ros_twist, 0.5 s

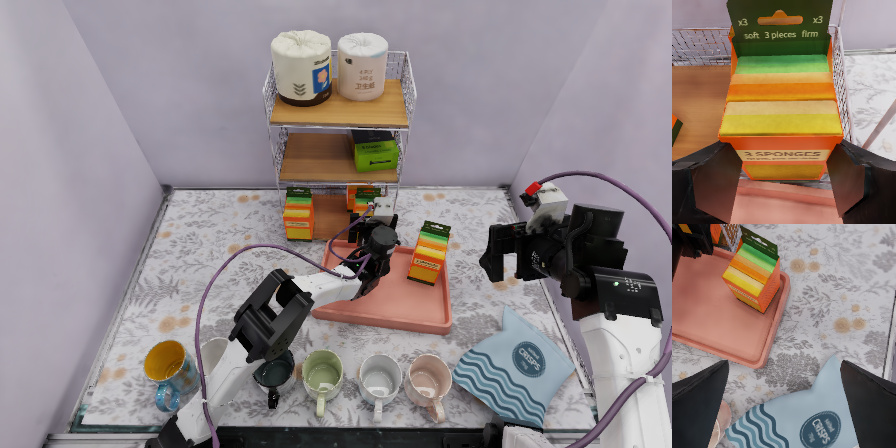R 293 -313 294, 79 17 -58, 20 -98 -1, 90. L 534 -74 107, 99 4 -10, 3 -100 -6, 65. Camera -97 12 862, 64 0 -77, 0 -100 0

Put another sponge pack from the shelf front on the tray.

right_twist: {linear: {x: 0.000, y: 0.000, z: 0.000}, angular: {x: 0.00, y: 0.00, z: 0.00}}
right_gripper: {position: 0.090}
left_twist: {linear: {x: -0.105, y: 0.023, z: 0.038}, angular: {x: 0.01, y: -0.01, z: -0.03}}
left_gripper: {position: 0.023}
